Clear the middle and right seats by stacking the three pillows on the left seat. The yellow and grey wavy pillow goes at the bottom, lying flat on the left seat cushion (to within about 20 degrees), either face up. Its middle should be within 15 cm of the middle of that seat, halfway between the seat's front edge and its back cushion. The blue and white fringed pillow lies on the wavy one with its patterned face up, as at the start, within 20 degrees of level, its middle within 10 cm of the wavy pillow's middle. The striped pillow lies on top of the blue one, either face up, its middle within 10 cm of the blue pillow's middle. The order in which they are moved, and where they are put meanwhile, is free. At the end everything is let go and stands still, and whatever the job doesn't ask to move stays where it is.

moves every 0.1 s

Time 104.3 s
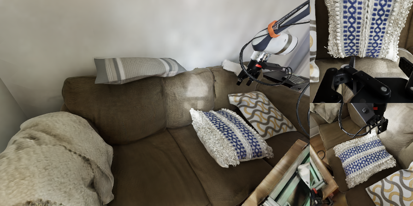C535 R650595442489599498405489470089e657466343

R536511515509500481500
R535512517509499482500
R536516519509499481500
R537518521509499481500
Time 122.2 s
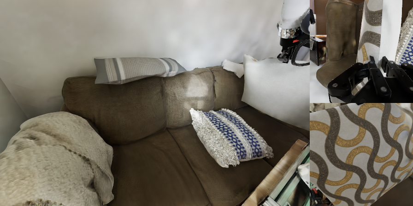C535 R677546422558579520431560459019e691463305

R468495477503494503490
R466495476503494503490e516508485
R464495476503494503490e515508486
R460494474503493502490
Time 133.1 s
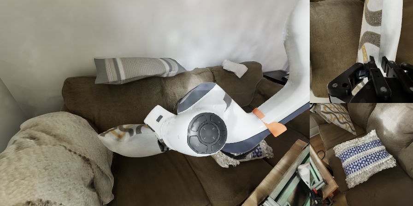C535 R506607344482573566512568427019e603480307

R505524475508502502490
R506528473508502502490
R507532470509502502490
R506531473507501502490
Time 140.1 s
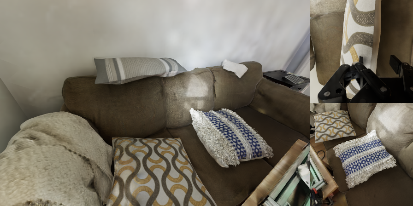C535 R518668293484534593499594465058e589549266

R502500502
R501500502
R501500502
R501500502
R501500502
R501500502
R501500502
R501500502
R501500502
R501500502
R501500502
R503493489495500499531
R505487475489500498531
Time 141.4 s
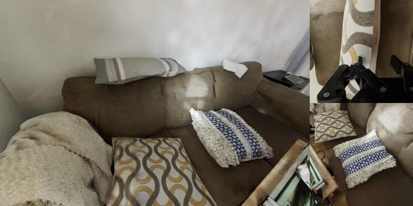C535 R518669292485537592500593463066e589547266

R506470470483500497528
R505448469481500497517
R505428475479499497508
R507417482479499496500
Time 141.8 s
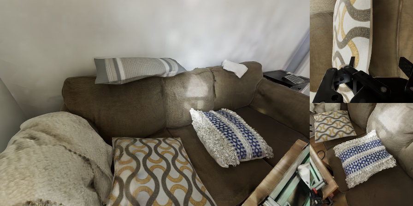C535 R517662283487555583501583445089e587533270

R510432493485499497500
R514432496485499497500
R516434495484498497500
R516449496488498497500
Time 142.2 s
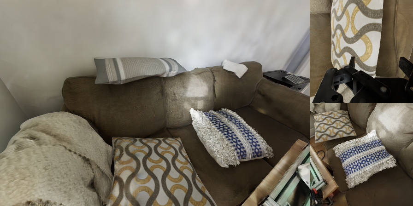C535 R517646280490570571503572430089e588512278

R514461499494497499500
R513475501498497499500
R512486500
R510490499
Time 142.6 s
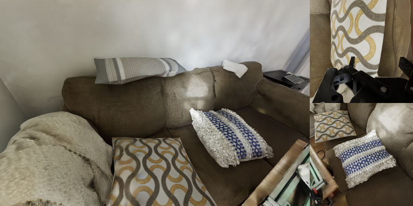C535 R519640280491573568504568427089e590503281

R506490499
R503489500
R500489500
R499492500
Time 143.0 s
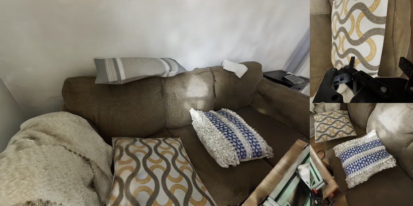C535 R520638280490573568505568427089e591501282

R499496500
hold
R498501501
R498502501
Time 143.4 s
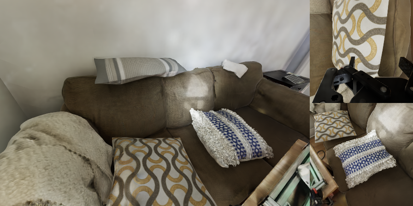C535 R521637280490573568506569427089e592500281

R497502501
R497502501
R497502500
R498502500
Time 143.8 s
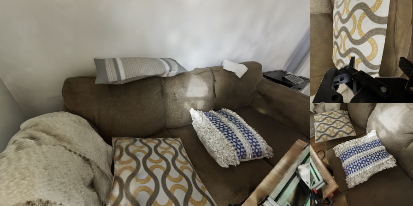C535 R521637280489572568506569428089e592500281

R498502499
R498502499
R498502499
R498502499
R498502499
R498502499
R498502499
R499501499
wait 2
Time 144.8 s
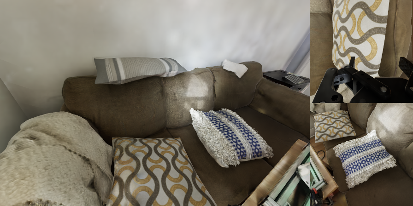C535 R520638280489572568506569428089e592501281

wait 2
R504493513501503500500
R508487526502505500500
R512480538502507499500
R514479536502507499500
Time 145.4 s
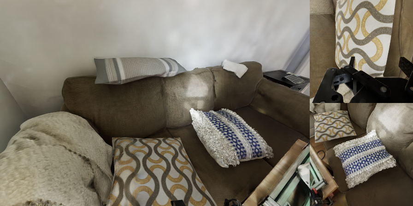C535 R519637285491571570503570429089e592500282

R519474539501508498500
R522471540501508497500
R526469544501509497500
R525472536501508497500
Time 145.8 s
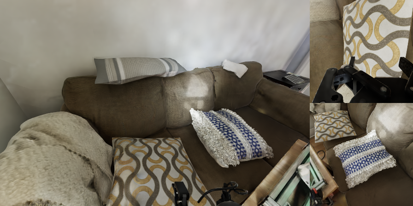C535 R521632297495570571499571430089e593496287

R526472537501508496500
R527471539502508495500
R528470543502508495500
R526474535501507495500
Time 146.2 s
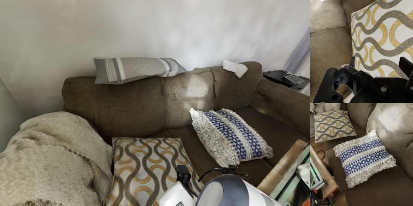C535 R523627306500568573495573432089e595492290

R527475537501507496500
R528477539501508496500
R530477544501510496500
R527480536500509496500
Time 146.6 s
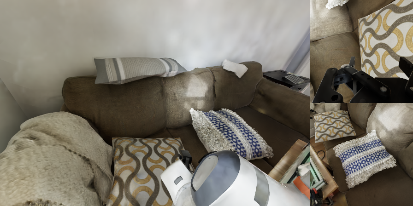C535 R527622319506567574491574434089e597488295

R528483537500509496500
R529487538500510497500
R532489542501511497500
R529491534500510497500
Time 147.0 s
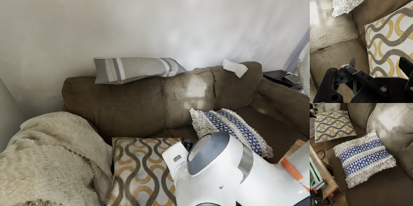C535 R531620329512566574487575436089e598486298

R529494535500511498500
R529497535500512499500
R530499539500513499500
R527499531500511500500
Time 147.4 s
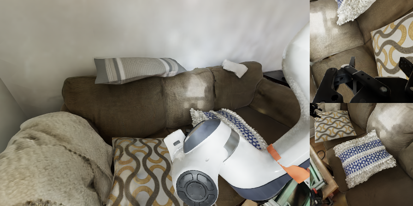C535 R537621343521564574481577439089e598486302

R526501532499512500500
R526504533499513501500
R527506536499514502500
R524507529499512502500
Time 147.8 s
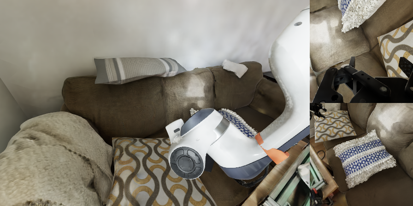C535 R542621354528563573475578443089e597486306

R524509530499512501500
R524510531499513501500
R524511535500514502500
R520510529499512502500
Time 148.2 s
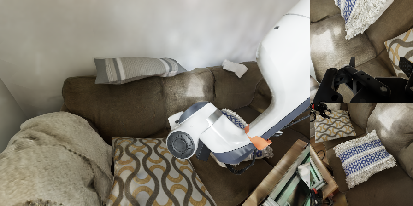C535 R547622365535562571469579447089e597487310

R518510531499512502500
R518511532500513502500
R519511536500514502500
R516511529500512502500
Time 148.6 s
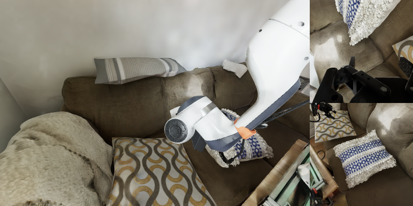C535 R552624375541561568464579451089e596489314

R516513531500512502500
R516514532500512502500
R517516536500513502500
R514514529500511502500
